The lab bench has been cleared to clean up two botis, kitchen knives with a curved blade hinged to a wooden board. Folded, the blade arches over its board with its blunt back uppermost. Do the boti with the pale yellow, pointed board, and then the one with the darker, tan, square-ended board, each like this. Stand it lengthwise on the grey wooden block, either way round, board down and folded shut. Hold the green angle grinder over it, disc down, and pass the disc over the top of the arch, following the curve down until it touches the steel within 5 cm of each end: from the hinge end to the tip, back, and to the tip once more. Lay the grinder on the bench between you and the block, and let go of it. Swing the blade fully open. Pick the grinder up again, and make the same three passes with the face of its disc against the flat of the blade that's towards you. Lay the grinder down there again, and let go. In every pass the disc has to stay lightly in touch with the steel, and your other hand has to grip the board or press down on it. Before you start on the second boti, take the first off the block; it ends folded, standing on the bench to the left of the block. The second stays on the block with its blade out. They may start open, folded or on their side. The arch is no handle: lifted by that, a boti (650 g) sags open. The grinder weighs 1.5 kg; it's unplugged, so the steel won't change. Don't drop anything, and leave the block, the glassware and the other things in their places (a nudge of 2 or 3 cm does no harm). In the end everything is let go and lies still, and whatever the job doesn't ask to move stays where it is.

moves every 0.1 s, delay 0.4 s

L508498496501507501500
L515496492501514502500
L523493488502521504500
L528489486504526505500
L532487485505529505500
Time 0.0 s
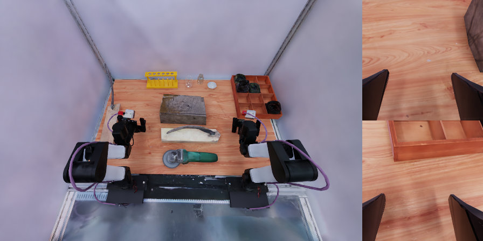C561 R595702357533537587594478473088 L434693363512523597599504487088

L534491483504531505500
L534493482503532506500
L535492481503532506500
L535489482504532506500
L534486484505532505500
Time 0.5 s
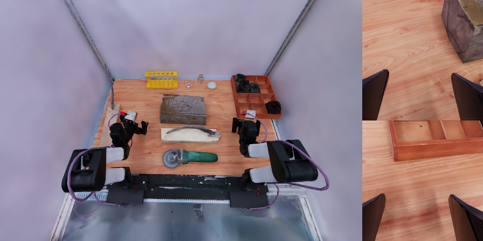C561 R595702357533537587594478473088 L440690359531521593594508467088

L533483486506532505500
L533483486506532505500
L532483484506532505500
L533483483506533505500
L533484481505533504500
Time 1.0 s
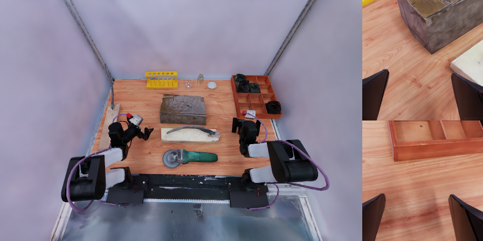C561 R595702357533537587594478473088 L451690353559523577577513437088

L535485479505533504500
L534487478504533503500
L533489477503533503500
L532491477502531503500
L532493476502530503500
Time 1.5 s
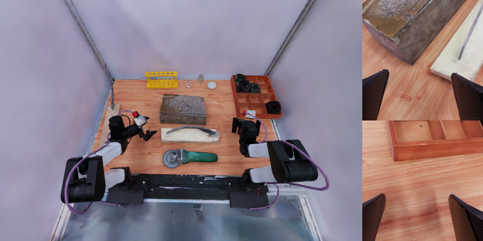C561 R595702357533537587594478473088 L460685349580524556552521417088

L533496476501527502500
L532498478500524501500
L532502482500520500500
L531503485500516499500
L523499490501511498500
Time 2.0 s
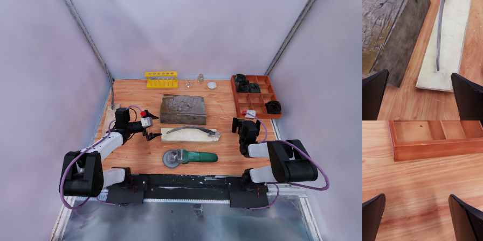C561 R595702357533537587594478473088 L471682345592528527520527406088

L520498496502507497500
L518498501503503497500
L518501501502502497500
L516505499
L511504500
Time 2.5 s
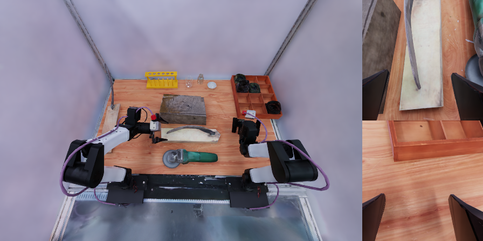C561 R595702357533537587594478473088 L481686339595531508500526403088

L510503500
L509503499
L510504497
L510505497
L509505498
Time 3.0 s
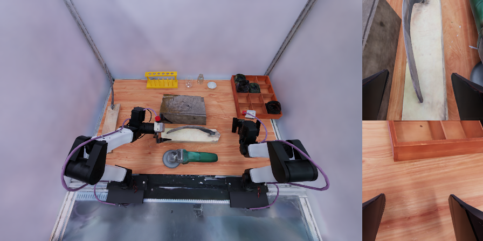C561 R595702357533537587594478473088 L486687340595529507498530405088

L507503498
L504502498
L503501497
L502501496
L502502496497501500500
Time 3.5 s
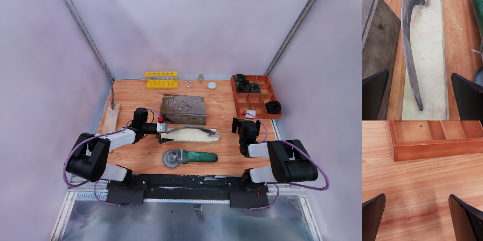C561 R595702357533537587594478473088 L489688340595529508499530405088

L502502495497501500500
L502501496497501500500
L501501496
L501501498
L500501498
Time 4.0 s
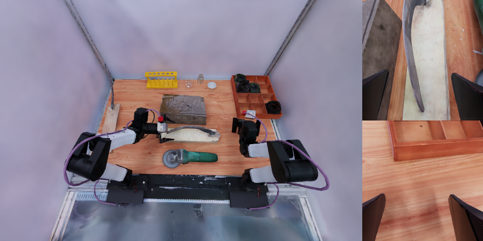C561 R595702357533537587594478473088 L490688340595529508499530405088

L500501498
hold
hold
L499509499
L498519499500500499500
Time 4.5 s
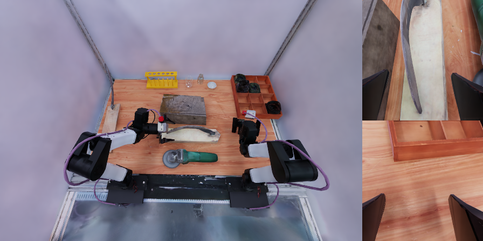C561 R595702357533537587594478473088 L490689340595529507499529404088

L497526499
L497526501502499498500
L499517506505499497500
L502511508507500496500
L502506511507500496500
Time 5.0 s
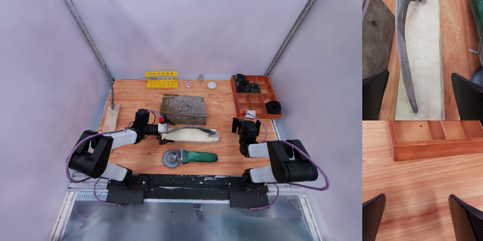C561 R595702357533537587594478473088 L490693338595530506498525403088

L501503512507500496500
L501497514506500497500
L500494516506500497500
L500492517505500497500
L501490521505500497500
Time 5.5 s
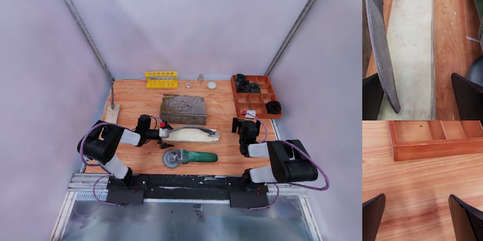C561 R595702357533537587594478473088 L489704337595531506499522403088

L503491521502501497500
L503493519498501497500
L503496514492501498500
L502498510488500498500
L503499508485500498500
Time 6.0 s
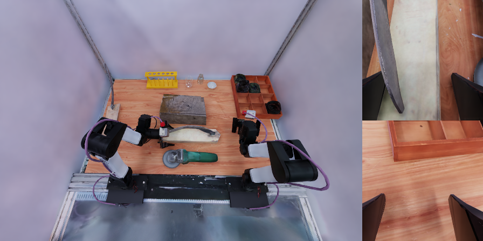C561 R595702357533537587594478473088 L489705340595530506499522403088

L503501507483500498500
L503501505486500498500
L504501504489500498500
L504500501494500498500
L505500501497501498500
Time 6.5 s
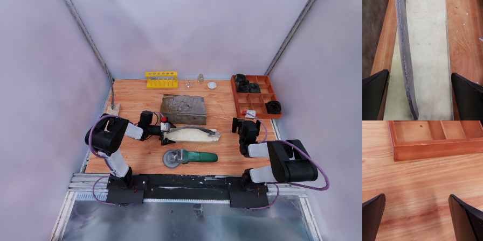C561 R595702357533537587594478473088 L491706343595530503499512401088

L504499502
L503500503
L503501502
L503501502
L503502502
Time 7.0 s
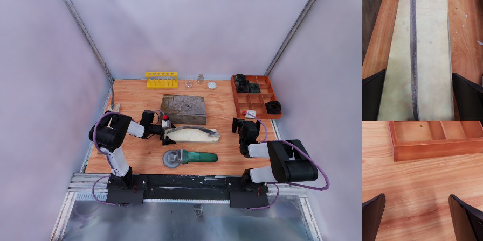C561 R595702357533537587594478473088 L491708343595531501501500400088

L503501502
L502502502
L502502502
L502502502
L502502502
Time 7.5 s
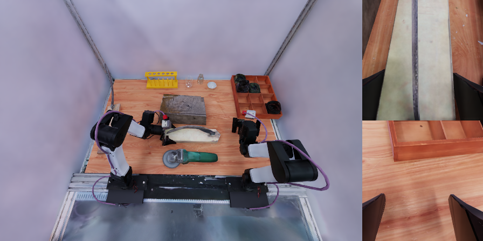C561 R595702357533537587594478473088 L491709343595530500501499400088

L502502502
L501502502
L501502502
L502502502501500500460
L502502502501500500460
L501503501501501500460
L501502501501501500460
L501503501501501500460
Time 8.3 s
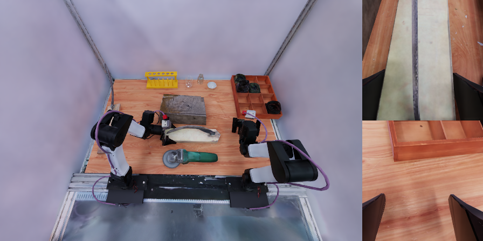C561 R595702357533537587594478473088 L492709343596529500500499400086

L503494502503502498490
L505485503505503496490
L507468504507505494490
L508453505509506492490
L510432505511507490490
L512414507514509488490
L514419510516509487490
L515428513518509486490
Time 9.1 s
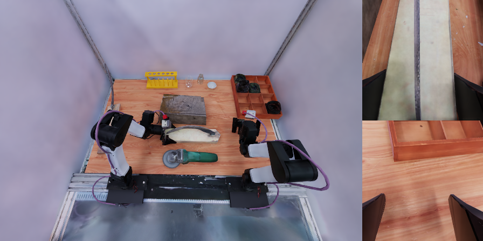C561 R595702357533537587594478473088 L491709343596530500501498400085

L512425513517509486490
L509417510514509487490
L510418510514509487490
L511422513518509485490
L509418514518509485490
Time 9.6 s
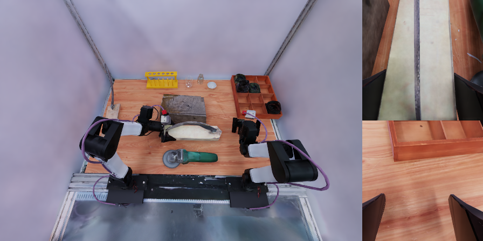C561 R595702357533537587594478473088 L491698343595531500501498400085

L505413515515509486490
L506416513515510486490
L507421512519510485490
L503425517519510484490
L500428522517511484490
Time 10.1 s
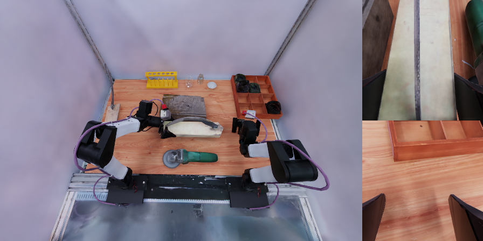C561 R595702357533537587594478473088 L492688344595532499501495400085

L501430522516510484490
L501435532517511482490
L500445533515512482490
L500451533513513482490
L498451539514511482490
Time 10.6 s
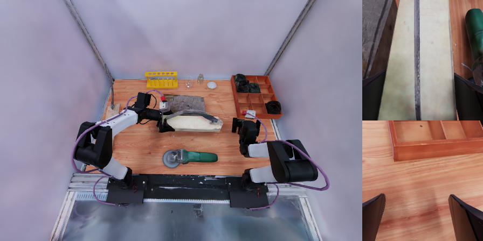C561 R595702357533537587594478473088 L490678351594533500502495400085

L497448537514510481490
L500443532515511480490
L502444528514511479490
L503445521513511479490
L505446516512510479490
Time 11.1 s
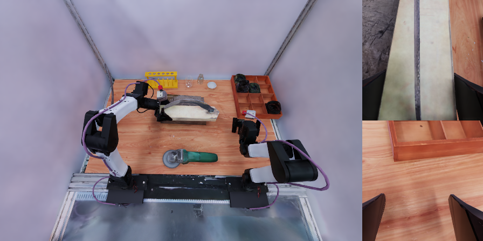C561 R595702357533537587594478473088 L486677365594534501503497400085

L506446512511510479490
L507447509511509480490
L507447507511508480490
L507449506511507481490
L507450506511507481490
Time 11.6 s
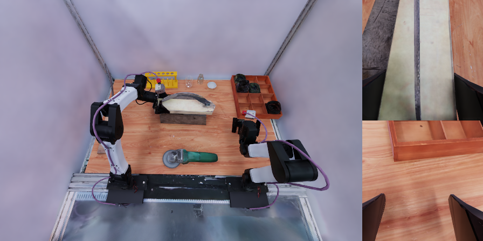C561 R595702357533537587594478473088 L483677377594535501501498400085

L507451508511507482490
L506453510511506482490
L506451508511506482490
L507450506511505482490
L508449506511505482490
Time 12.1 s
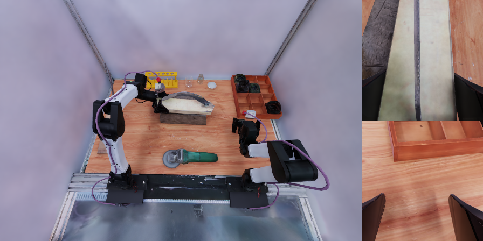C561 R595702357533537587594478473088 L482679379593536499500497400085

L508449505511505482490
L508449505511505482490
L508449505511505482490
L508451504511505482490
L509455500508505482490
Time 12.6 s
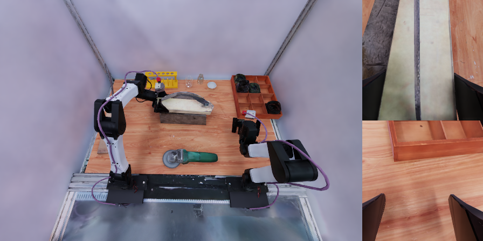C561 R595702357533537587594478473088 L482680379593536498500496400085

L511461495506506483490
L512465493504506484490
L511468492504506486490
L510471492503505488490
L508476493502504490490
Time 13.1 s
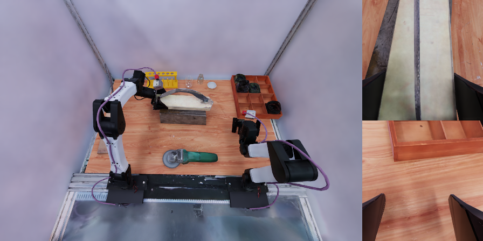C561 R595702357533537587594478473088 L481676383594534501500502400085

L507482494501503492490
L504490496499502494490
L503497497498502496490
L502501497496501497490
L502502497496501497490
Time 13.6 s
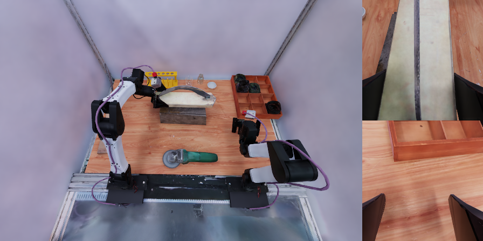C561 R595702357533537587594478473088 L482669382597526499498507400085

L502502497496501497490
L501502497496501497490
L499510498496500500490
L496518499497498503490
L495526498495497504490
L494535497493496506490
L494539497492496506490
L493538499493496507490
L493535501495496507490
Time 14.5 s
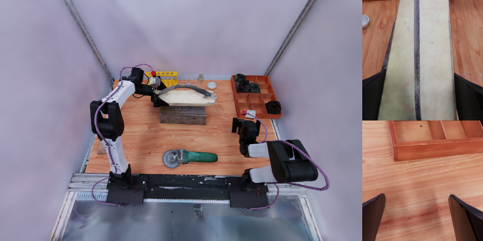C561 R595702357533537587594478473088 L483667382597524499497509400085

L493535502496496507490
L493536501496497507490
L493536502496497507490
L494535502496497506490
L494537502496497506490
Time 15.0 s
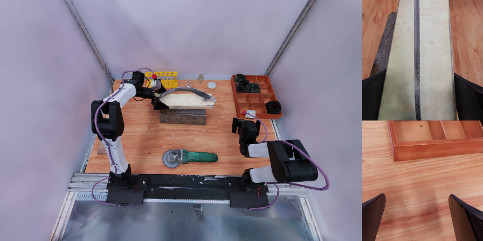C561 R595702357533537587594478473088 L483672381597524499498505400085

L494540501496497506490
L494540501495497506490
L494540501495497506490
L494540501495497506490
L494537501495497506490
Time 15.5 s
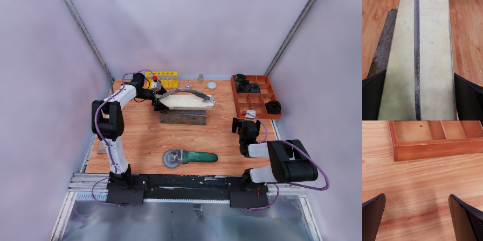C561 R595702357533537587594478473088 L482674381597525500498506400085

L493534501495497506490
L494531501495497506490
L493530500495497506490
L493530500495497506490
L493530500495497506490
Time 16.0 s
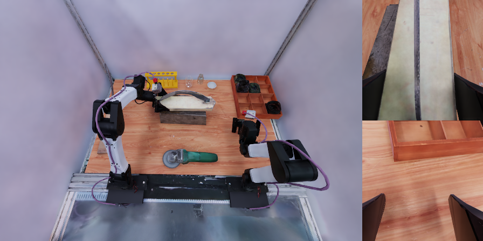C561 R595702357533537587594478473088 L483678381597525500498506400085

L494528500495497506490
L495521500496498505490
L497510501498499503490
L499503501
L499503501
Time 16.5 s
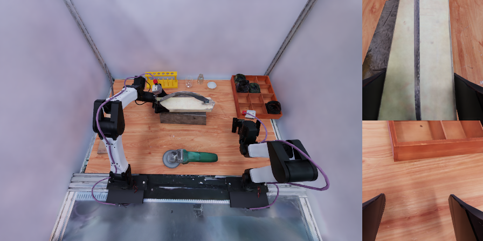C561 R595702357533537587594478473088 L482682381597526500499504400085

L499503501
L499503501
L499503501
L499503501
L499503501
L499503501
L499503501
L499503501
L499503501
L499502501
L499502501
L499502500
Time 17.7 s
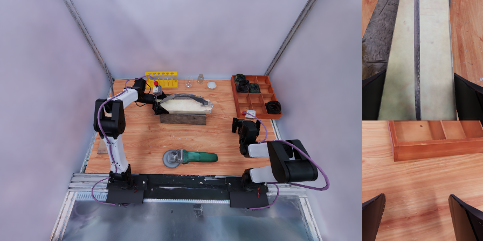C561 R595702357533537587594478473088 L481685381596528500500501400085

L499502500
L499502500
R489497494498494500500 L501506497498500502514
R479495489496488500500 L503510494496500502500
R467492482494480499500 L502510494496500501500
R458493476492475499500 L501509494496500501500
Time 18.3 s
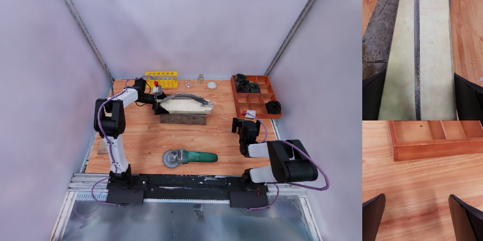C561 R595702357533537587594478473088 L481685381596528500500501400084

R468503477491480498500 L501508495496500500500
R467510474488479497500 L501493495496500500500
R466514471485478496500 L501479495496500500500
R472514475487481496500 L501479495496500500500
R468507475489479497500 L500470495497500500500
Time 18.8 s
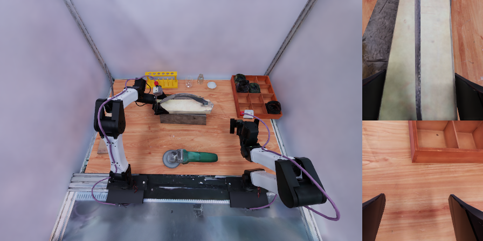C561 R587695354519535592597479488088 L481685381596529501500501400087

R467506474488478497500 L500462494
R471505479490482497500 L500466494
R467497479491479498500 L491470493
R465493480492478498500 L483477491499501500500
R471493484493482498500 L484485490
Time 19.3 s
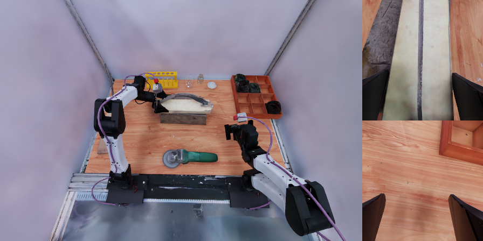C561 R576695347500544590597477511088 L481681382596529500500499400087

R468490483494480498500 L473492491497502501500
R468491481493480498500 L465503490495502501500
R471492483494482498500 L469507489494503501500
R467489481495479499500 L469512487492502500500
R465488479494477499500 L474512484491502500500
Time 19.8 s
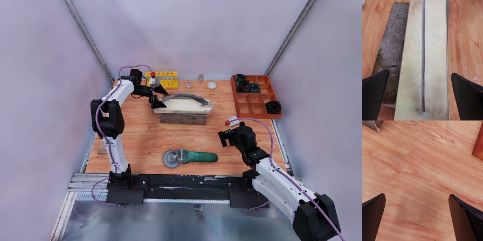C561 R565695339480552583591478536088 L478671383595530501500503400087

R471489483495481499500 L483508485492502499500
R467487482495479499500 L487507486489498497460
R465489480494478499500 L488506486484494494460
R471491483495482499500 L492506488485494495460
R468489481494480499500 L494506488481491492460
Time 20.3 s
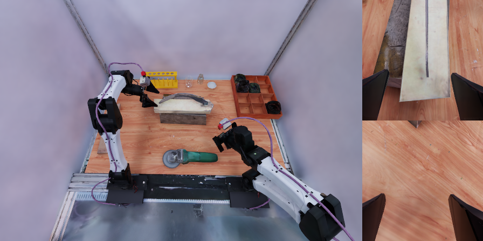C561 R554693333463559572579480557088 L466671384595532500499504400087

R467489479494478499500 L496502488478488489460
R471488482496481500500 L499499490481489489470
R467486480496479501500 L498492492482487488492
R465487478494478500500 L498484495483485487500
R471489481495481500500 L501483494486488488500
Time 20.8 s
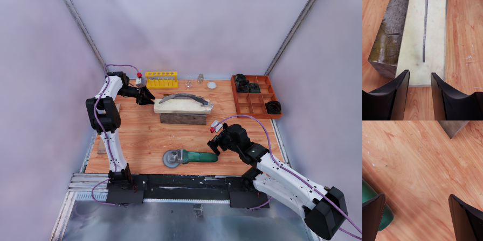C561 R543690326449564558565484575088 L461674382595530502504495400019

R467486480495479501500 L500483496485487487500
R467488477494478500500 L499485499484485486500
R471487480496481501500 L500490496485488487500
R466486479495478501500 L498487499485487487500
R467487477494477501500 L498483503486486486500
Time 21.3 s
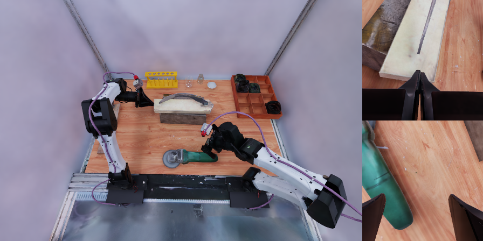C561 R532687320438568540546489588088 L459676380596524511517474405000

R464486475493476501500 L498486498482485484500
R464485475494476501500 L497484498481484484500
R473487478495480501500 L497482500481483484500
R479490481496484501500 L496482499481482484500
R487492486497489501500 L496483499480481485500
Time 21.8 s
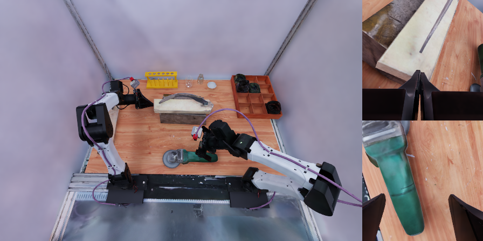C561 R521685314432571521525495597088 L458677379595518524530454416000

R492494489498492501500 L495483500481480486500
R495494492498494502500 L495484500481480487500
R496494494499495502500 L494487499481480487500
R496493495499496502500 L494489498480480487500
R496494495499496501500 L494492498480479487500
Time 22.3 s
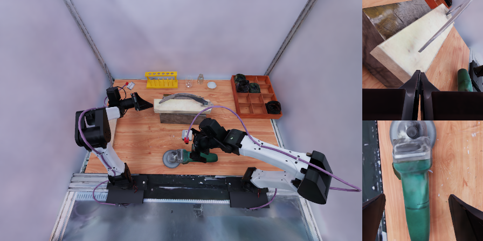C561 R513683309430571505507499600088 L457677378591511539535430438000

R497494496499497501500 L494494497479479488500
R497496497 L494495497480479488500
R499499497 L494496497480479488500
R500501498 L495499496479479488500
L496499496479480488500
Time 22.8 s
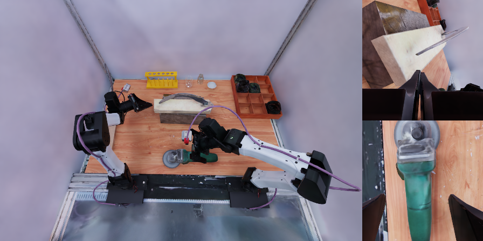C561 R512682308429571503504500600088 L456675377583511555535413465000

L497499497479480488500
L499501496479481488500
L502503495479481488500
L506506495482485490500
L508506495486488492500
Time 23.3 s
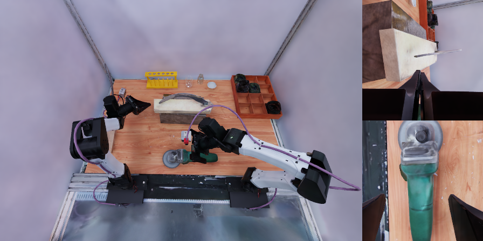C561 R512681307429571501503501600088 L453673377570516569528404493000

L509507496490491494500
L509507495493493496500
L509505495496495497500
L509503495498496498500
L509502495499497498500
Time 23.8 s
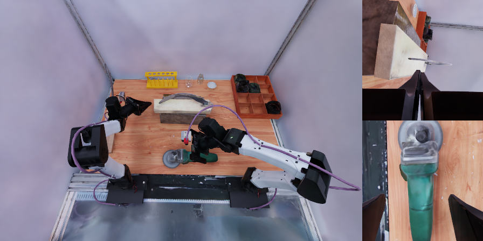C561 R512681307429571501503501600088 L455672377561522576518403514000

L507501495500497498500
L504501495500497499500
L502500495
L501500495
L501499494
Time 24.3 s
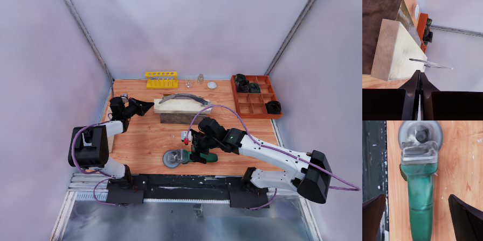C561 R512681307429571501503501600088 L458673377559525577516403520000

L502499494
L502498495
L501497498
L500497500
hold
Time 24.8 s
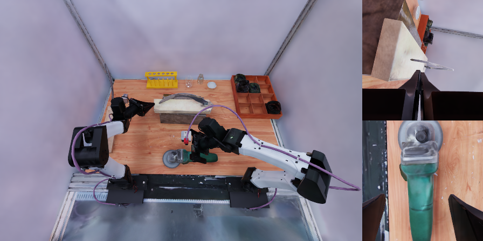C561 R512681307429571501503501600088 L459674377557526578515403521000

hold
hold
hold
hold
hold
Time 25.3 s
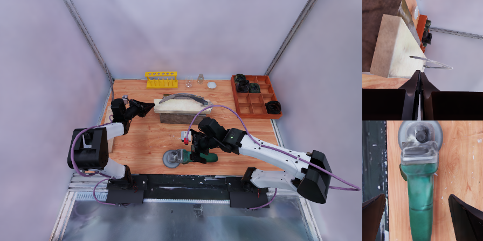C561 R512681307429571501503501600088 L459673376557525579514403520000

R500514501 L503508498500501500500
R500529501 L507515498500502500500
R500544501 L509520497500503500500
R503555499 L509523499499503500500
R502540501 L505520501
R499530503502500503500 L503516501
R497525504503500504500 L502514501
